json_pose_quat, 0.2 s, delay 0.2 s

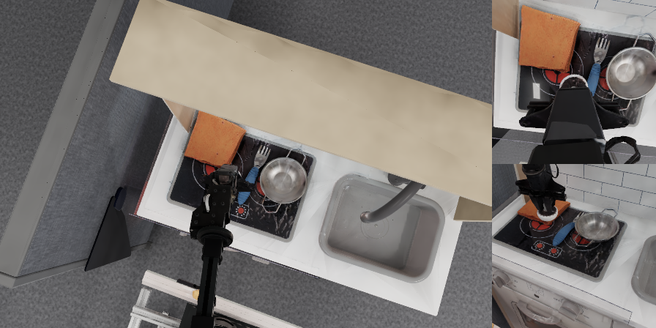R 307 86 87, 25 4 -97, 17 -98 1, 15. Camera 250 34 918, 12 4 -99, 35 -94 0
{"arm": {"position": [0.307, 0.086, 0.087], "rotation": [0.008, -0.988, -0.086, -0.128], "gripper": 0.015}}

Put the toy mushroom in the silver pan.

{"arm": {"position": [0.312, 0.071, 0.090], "rotation": [0.009, -0.987, -0.083, -0.134], "gripper": 0.000}}
